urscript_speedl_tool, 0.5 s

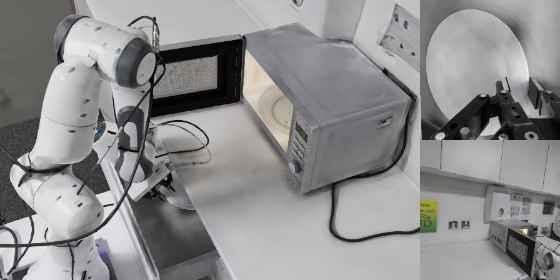R -132 1248 1063, 50 86 9, -76 49 -43, 28. Camera 1080, 0 69 72, 100 0 0

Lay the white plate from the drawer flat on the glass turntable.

speedl(in_tool([0.000, 0.002, -0.001, 0.00, 0.00, 0.00]), a=5)
rq_move(172)
